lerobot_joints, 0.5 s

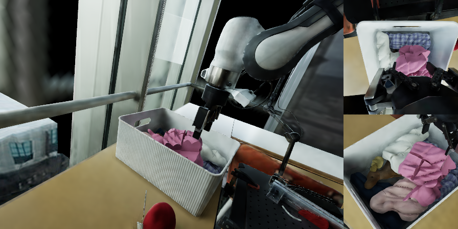R joints -5 7 6 -136 -5 144 8, 509 13 186, 2 -2 -100, 5 100 -2, 88. Camera 400 523 405, 39 -86 -33, -84 -48 25
{"j1.pos": -4.9, "j2.pos": 7.2, "j3.pos": 6.5, "j4.pos": -135.9, "j5.pos": -4.7, "j6.pos": 143.8, "j7.pos": 8.3, "grip.pos": 99}

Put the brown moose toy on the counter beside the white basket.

{"j1.pos": -6.2, "j2.pos": 17.9, "j3.pos": 4.5, "j4.pos": -118.6, "j5.pos": -7.3, "j6.pos": 135.9, "j7.pos": -1.5, "grip.pos": 86}
